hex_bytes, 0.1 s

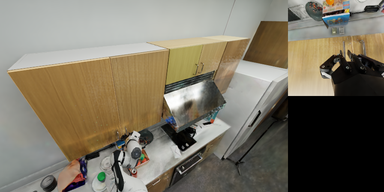R -153 870 683, -32 48 82, -93 0 -36, 28. Camera 1455, 0 56 83, 100 0 0

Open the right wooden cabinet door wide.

8008008007FB808801FFF
